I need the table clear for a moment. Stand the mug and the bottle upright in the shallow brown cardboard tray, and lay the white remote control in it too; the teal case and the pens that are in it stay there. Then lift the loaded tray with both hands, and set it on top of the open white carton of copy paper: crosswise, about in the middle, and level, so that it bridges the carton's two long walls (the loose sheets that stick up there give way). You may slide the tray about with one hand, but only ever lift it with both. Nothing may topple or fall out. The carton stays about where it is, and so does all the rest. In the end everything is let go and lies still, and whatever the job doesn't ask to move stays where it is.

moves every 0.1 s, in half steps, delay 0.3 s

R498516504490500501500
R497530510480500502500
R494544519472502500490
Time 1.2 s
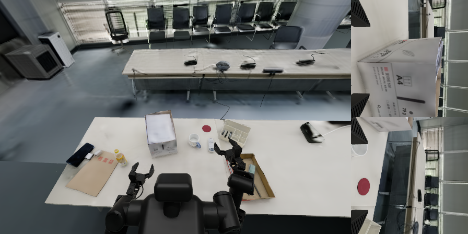C548 R576728397476524594597499525108e567759275 L435767374517525595599498483108e412743227

R494558523466504501490
R490562525464506501486
R492562527470506501490
R493534517480504500495e590454514
R503538512476510498492e590448520
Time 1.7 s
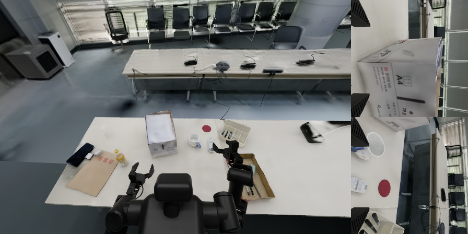C548 R575741400478545586597507522100e574756284 L435767374517525595599498483108e412743227

R509548515472516496494e574450538
R506570520465522495489e541462551
R500584524465524495492e507476562
R494594529467528493488e475494560
R486592529473526490491
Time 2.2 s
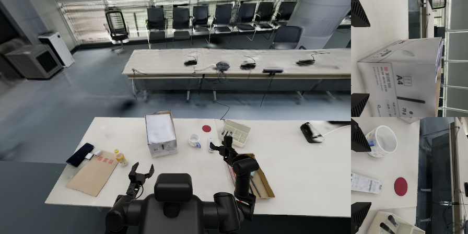C548 R573752405483560578599509514087e585750292 L435767374517525595599498483108e412743227

R478570524483520491490
R484550519491518493493
R489528511496510496500e498500502
R490510503e514494497
R506504497
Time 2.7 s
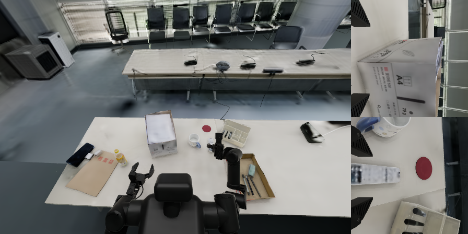C548 R573772411506576565599501489072e579749302 L435767374517525595599498483108e412743227

R500504498
hold
hold
hold
hold
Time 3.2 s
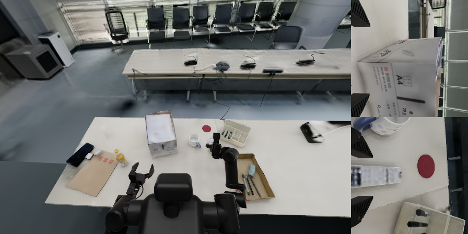C548 R572774412509577564599500487070e579749303 L435767374517525595599498483108e412743227

R501516512
R502532526500498500500
R504554542e538478503
R507568554500496498500e533474513
R507560540
R502542528
R502518518500500500460
R501506506500500500460
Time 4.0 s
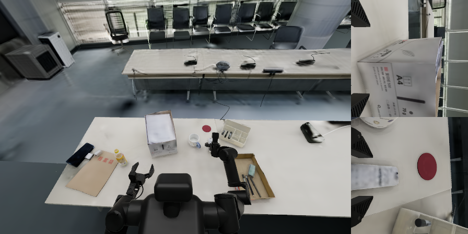C548 R573786421507576564599500488070e584746304 L435767374517525595599498483108e412743227

R500498504500500500460
R500498502500500500460
R500498500500500500460
R500498500500500500460
hold
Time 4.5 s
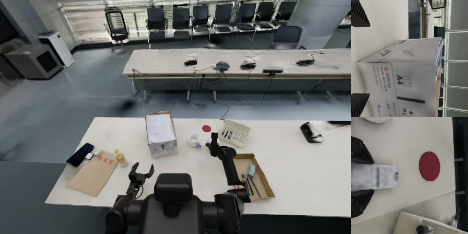C548 R573790424507577564599500489049e584745306 L435767374517525595599498483108e412743227

R500480500
R500462500
R500424504
R502396502
R520390474505498506490
R535400445505498512490e540486478
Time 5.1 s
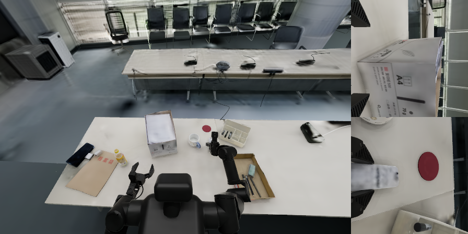C548 R573785423507578563599499489049e585744306 L435767374517525595599498483108e412743227

R561444414503500512490e568490430
R573482397501498510490
R572504385501498510490
R572506383501500512490e557488365
R572506381499500512490e550478361
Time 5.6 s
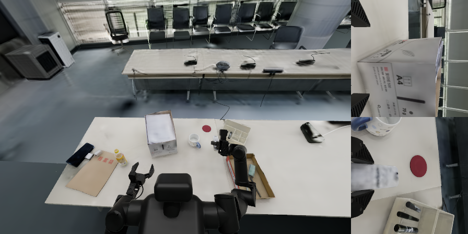C548 R579765409499577564599508492049e592741301 L435767374517525595599498483108e412743227

R576506381499498510490
R574506379499498510490
R574504381499500512490e500482380
R572502383501500512490e503462367
R574506381499500510490
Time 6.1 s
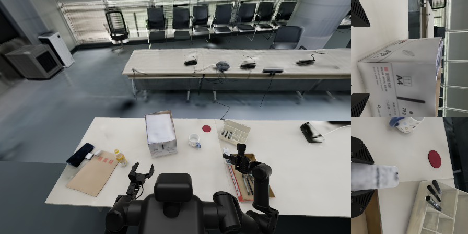C548 R595765380487575564598520497049e601739271 L435767374517525595599498483108e412743227

R567506388499500510490
R561506396499500508490e492424384
R545506420497500506490e494430412
R537510439494502503490
R520506470
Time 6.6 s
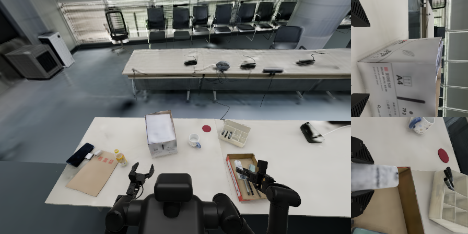C548 R610765356477572565595531500049e600731244 L435767374517525595599498483108e412743227

R507502489
hold
hold
hold
hold
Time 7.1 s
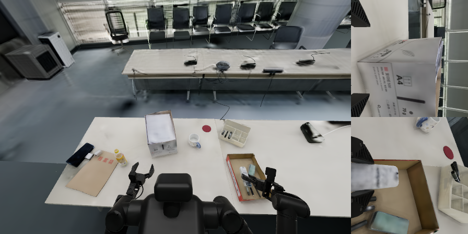C548 R616766344475572564594534499049e599722231 L435767374517525595599498483108e412743227

R500514500
R500530500
R494560499
R492578499500498502490
R488578497
R490568495
R494548497
R496534496
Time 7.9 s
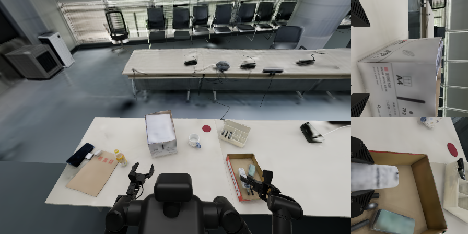C548 R616777344475572565594533500049e596723230 L435767374517525595599498483108e412743227

R498518500498498502514
R498510498498500502508
R502508498498500500506
R502510496
R501510494
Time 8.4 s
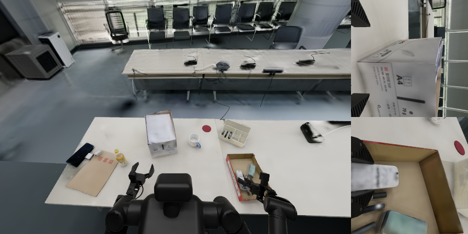C548 R615785344473571565594534501049e595724230 L435767374517525595599498483108e412743227

R501510494
R501508494
R501508494
R501508494
R501508494
R501508494
R501508494
R501508494
R501508494
R501508494
R506494481
R513478467
R515450444498496496500
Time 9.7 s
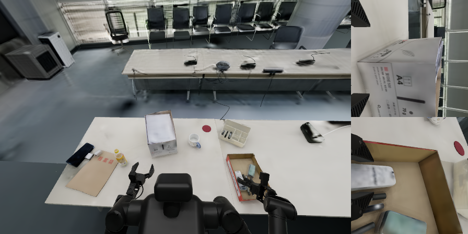C548 R615785345473571565594534501055e595724230 L435767374517525595599498483108e412743227

R516432428497488494500
R491452420489466487512
R469478420482446477512
R449492424478436476518
R447496422478436478512
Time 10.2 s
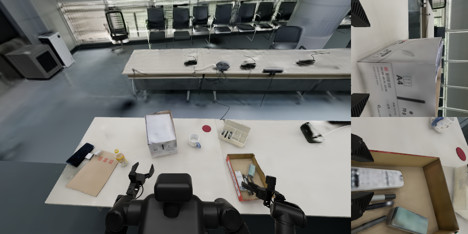C548 R617777334471573562594534504055e594717223 L435767374517525595599498483108e412743227

R450496428480438480515
R454498434480442480511
R464498451485458485510e504456500
R471496464489472491506e500474498
R485496485496486496500
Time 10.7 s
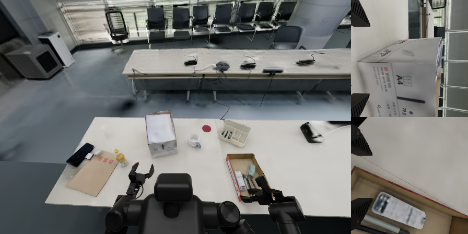C548 R607774315462587531585520549077e598693218 L435767374517525595599498483108e412743227

R494498497
hold
hold
R498514500
R496528502
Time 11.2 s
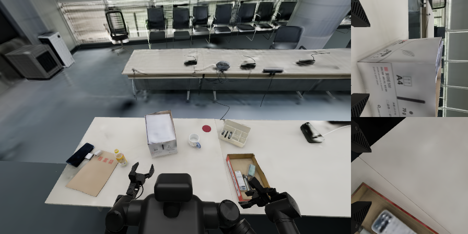C548 R601773307464592515574518565086e599687219 L435767374517525595599498483108e412743227

R492550503502498500500
R490562505
R480554502
R476540502
R470520503
R464504503500498504500
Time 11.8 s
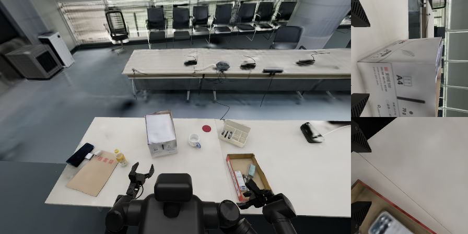C548 R601783308465592516573517566086e600689220 L435767374517525595599498483108e412743227

R445496513505500510500
R429494520505504516500
R408492526506506520500
R396490531508508521500e483550493
R387488536508508523500e481558494
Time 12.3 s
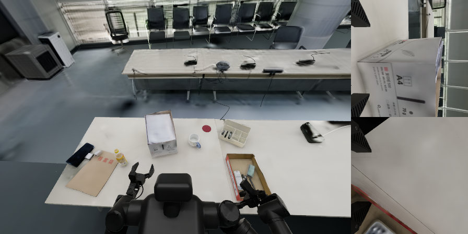C548 R594787309463591517573518566087e601691221 L435767374517525595599498483108e412743227

R387488542510508523500
R387488542510508521500
R387488542508508521500
R387488544506506518500
R390490548503506512500
